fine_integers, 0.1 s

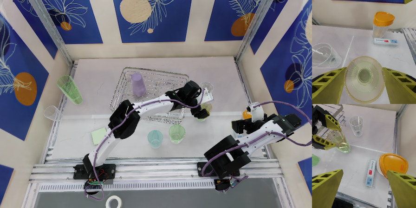R 184 -417 171, 68 18 -71, 24 -97 -1, 93. L 292 -265 115, 10 -80 -59, -99 -13 1, 73. Camera -191 -7 950, 52 0 -85, -2 -100 -1
18416,-41679,17099,-27976,-3417,-11456,9257,29165,-26493,11521,17812,-15599,8893,7250

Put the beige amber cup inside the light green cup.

18392,-41692,17088,-27998,-3419,-11436,9300,28953,-26516,11076,17717,-15649,8919,3157
